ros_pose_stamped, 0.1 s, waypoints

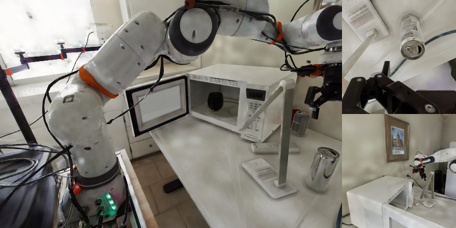R 692 -259 249, -21 -19 -96, 77 -64 -4, 88. Camera 48 -470 535, 37 83 -42, 90 -44 -8
pose: {position: {x: 0.6918, y: -0.2595, z: 0.2487}, orientation: {x: 0.895, y: 0.422, z: -0.137, w: 0.040}}
gripper: {position: 0.0878}

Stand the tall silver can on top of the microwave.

pose: {position: {x: 0.6906, y: -0.2600, z: 0.2171}, orientation: {x: 0.930, y: 0.332, z: -0.149, w: 0.050}}
